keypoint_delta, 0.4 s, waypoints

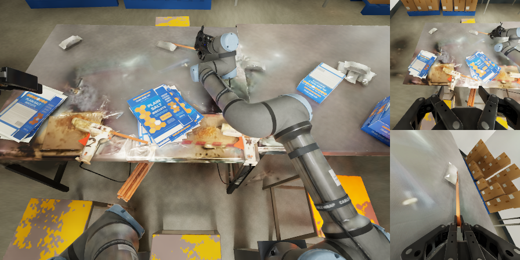R 26 708 962, -44 61 66, 27 -61 74, 11. L -383 324 294, -1 87 49, 100 0 3, 88. Camera 744, 1 86 51, 100 -1 0

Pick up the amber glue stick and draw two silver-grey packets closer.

R519496468441493421416506406
